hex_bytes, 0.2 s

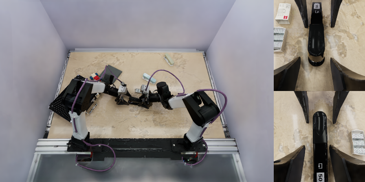R 24 908 411, -91 40 13, 16 3 99, 47. L -53 928 434, 92 36 -17, -18 -2 -98, 61. Camera 957, 0 88 47, 100 0 0

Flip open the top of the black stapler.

8AB81390F80380A7F17188028068178008008004C3
